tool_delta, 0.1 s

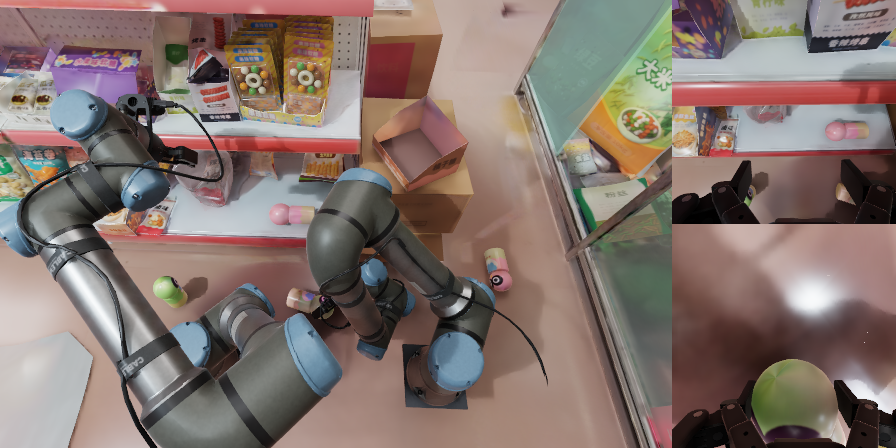R -32 1194 380, -47 88 -9, -64 -41 -66, 78. L -367 664 558, 5 88 46, 100 -4 -4, 88. Camera 1239, 1 86 51, 100 -1 0

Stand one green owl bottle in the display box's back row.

R482511452504499488460
